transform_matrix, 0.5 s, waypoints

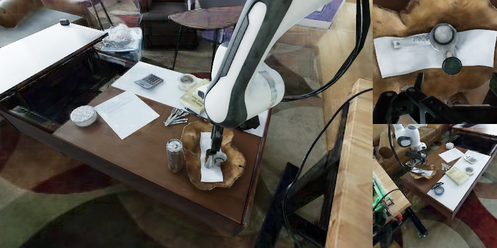R 462 137 141, -4 9 -100, -46 88 10, 88. Camera 329 501 674, 37 -54 -76, -81 -59 2
matrix: -0.889 -0.457 -0.040 0.462 -0.459 0.884 0.089 0.137 -0.006 0.098 -0.995 0.141; gripper: 0.088

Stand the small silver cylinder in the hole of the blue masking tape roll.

matrix: -0.888 -0.458 -0.048 0.460 -0.460 0.883 0.095 0.147 -0.001 0.106 -0.994 0.068
